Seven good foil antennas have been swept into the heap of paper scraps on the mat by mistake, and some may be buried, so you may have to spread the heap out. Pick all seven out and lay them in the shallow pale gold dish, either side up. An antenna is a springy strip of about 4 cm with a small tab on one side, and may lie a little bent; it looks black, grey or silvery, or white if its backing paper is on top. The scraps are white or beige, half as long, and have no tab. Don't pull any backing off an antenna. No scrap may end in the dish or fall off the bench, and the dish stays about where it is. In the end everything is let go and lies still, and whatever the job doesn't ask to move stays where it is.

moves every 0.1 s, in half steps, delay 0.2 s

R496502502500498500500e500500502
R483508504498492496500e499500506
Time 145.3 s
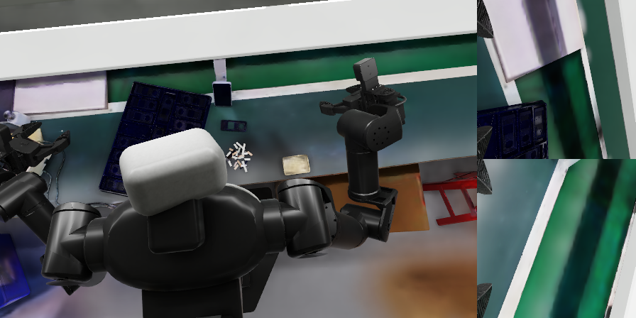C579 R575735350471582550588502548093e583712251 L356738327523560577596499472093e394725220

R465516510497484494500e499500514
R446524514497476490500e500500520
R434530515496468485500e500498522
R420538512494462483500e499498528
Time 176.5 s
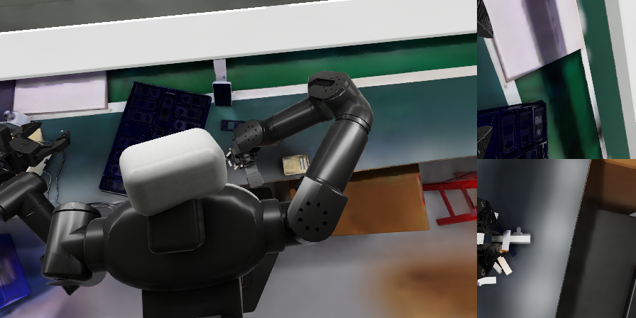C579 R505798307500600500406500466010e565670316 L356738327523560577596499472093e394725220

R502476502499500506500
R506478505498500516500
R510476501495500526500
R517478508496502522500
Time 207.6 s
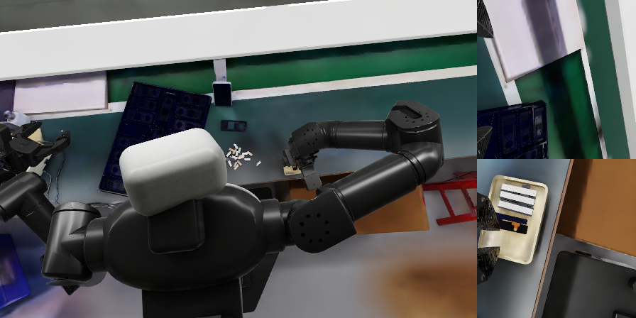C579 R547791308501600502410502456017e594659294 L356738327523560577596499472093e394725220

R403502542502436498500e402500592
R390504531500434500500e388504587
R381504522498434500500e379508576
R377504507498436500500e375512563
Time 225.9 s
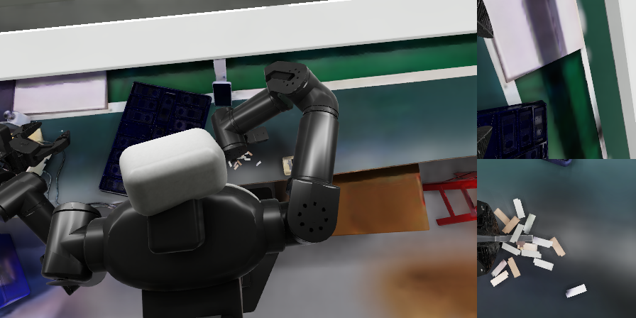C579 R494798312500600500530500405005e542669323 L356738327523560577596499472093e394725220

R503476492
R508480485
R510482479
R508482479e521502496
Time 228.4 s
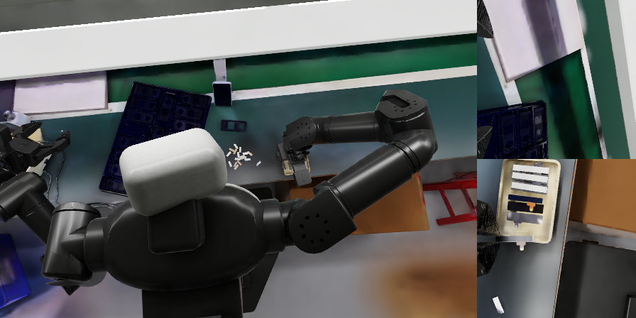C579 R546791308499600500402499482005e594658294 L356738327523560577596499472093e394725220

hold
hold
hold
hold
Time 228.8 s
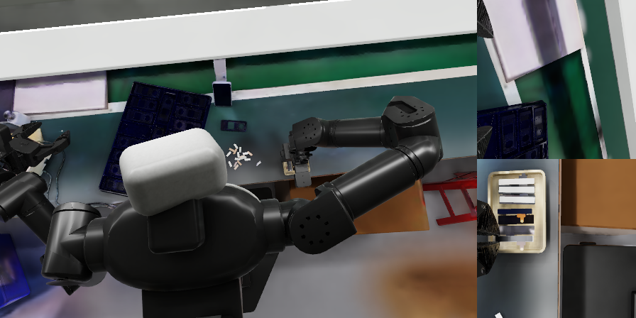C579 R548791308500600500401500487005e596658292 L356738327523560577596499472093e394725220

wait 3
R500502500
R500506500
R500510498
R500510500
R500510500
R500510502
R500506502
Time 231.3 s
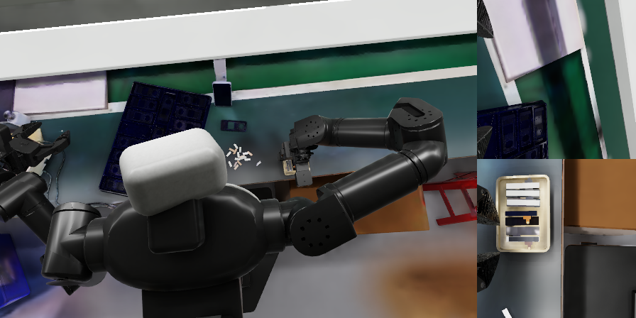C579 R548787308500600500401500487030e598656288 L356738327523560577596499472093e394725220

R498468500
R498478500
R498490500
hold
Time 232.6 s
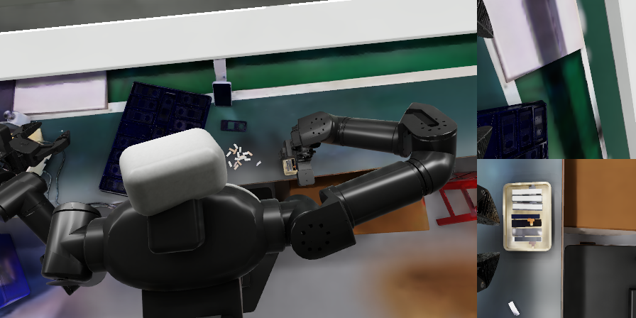C579 R548781308500600500401500487030e601654284 L356738327523560577596499472093e394725220

hold
hold
hold
hold
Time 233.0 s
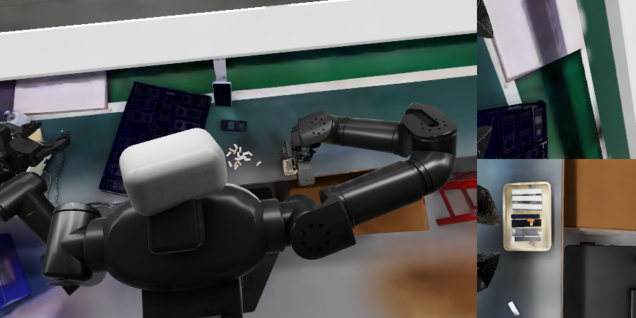C579 R548781308500600500401500487030e601654284 L356738327523560577596499472093e394725220

hold
hold
hold
hold
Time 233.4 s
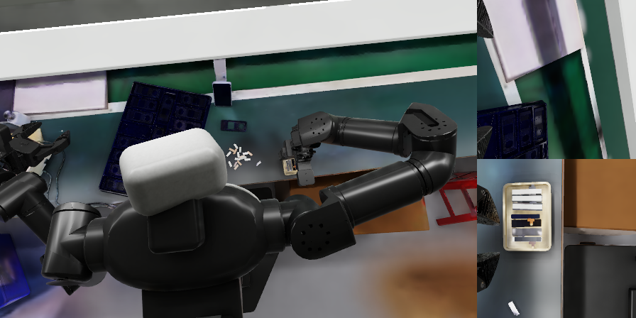C579 R548781308500600500401500487030e601654284 L356738327523560577596499472093e394725220

done
